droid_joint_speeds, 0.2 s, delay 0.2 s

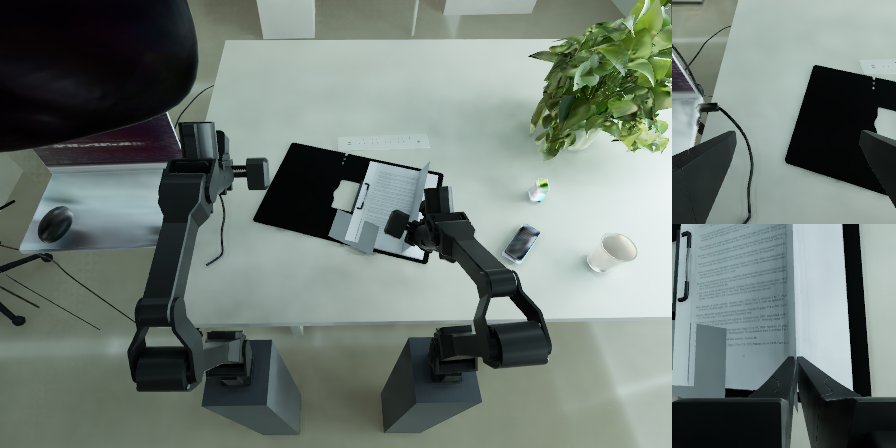R joints 4 75 38 -22 -6 28, 304 -192 62, 51 13 -85, -29 -90 -32, 1. L joints 0 69 73 -43 -1 0, 353 230 276, 77 1 -64, 0 -100 -1, 86. Camera -191 2 876, 55 0 -83, -1 -100 -1

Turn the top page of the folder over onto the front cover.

[0.02, -0.09, 0.16, -0.25, 0.01, 0.02, 0.99, 0.00, 0.00, 0.00, 0.00, 0.00, 0.00, 0.00]
